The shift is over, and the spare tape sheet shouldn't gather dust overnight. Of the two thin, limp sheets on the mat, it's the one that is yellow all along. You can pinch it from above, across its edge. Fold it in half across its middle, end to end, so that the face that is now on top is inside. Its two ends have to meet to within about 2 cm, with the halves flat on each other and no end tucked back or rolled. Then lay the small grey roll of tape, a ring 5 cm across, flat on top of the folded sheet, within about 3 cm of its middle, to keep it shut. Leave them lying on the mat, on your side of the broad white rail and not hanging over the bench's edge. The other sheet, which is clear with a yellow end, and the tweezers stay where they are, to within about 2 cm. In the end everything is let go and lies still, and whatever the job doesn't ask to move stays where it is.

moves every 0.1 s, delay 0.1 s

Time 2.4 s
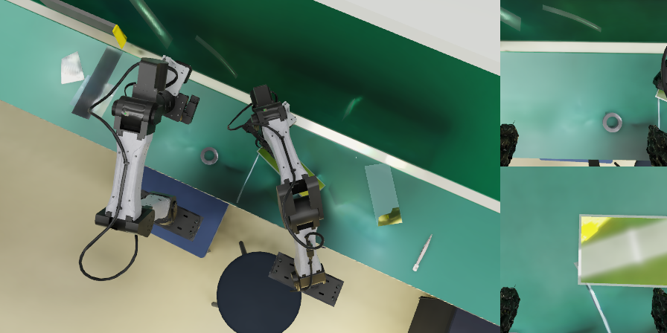C578 R517839341498600498572500431094 L459774353520587546591500459094

R501501498
R501500497
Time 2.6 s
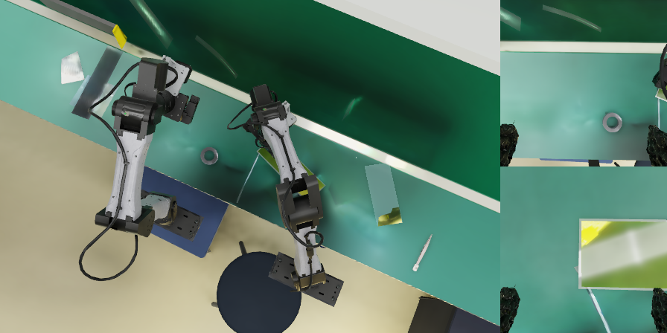C578 R517839341499600498572499430094 L459774353520587546591500459094

R500500497
R500500496
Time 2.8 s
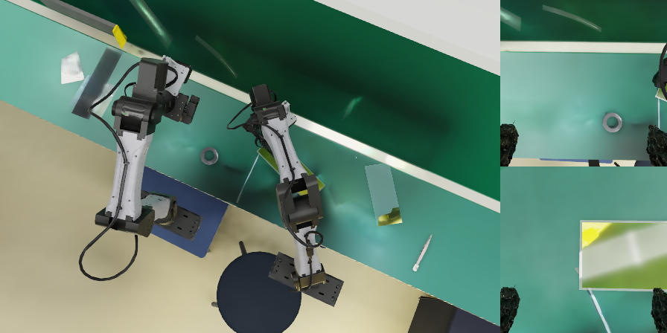C578 R517839341500600498572499431094 L459774353520587546591500459094

R501500496
R501500497
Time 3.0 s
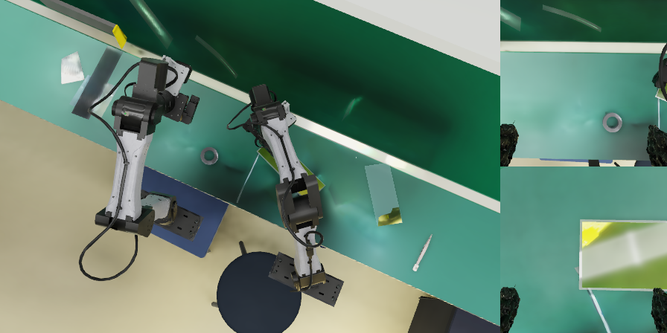C578 R517839341500600498572499431094 L459774353520587546591500459094

R501500497
R500500498
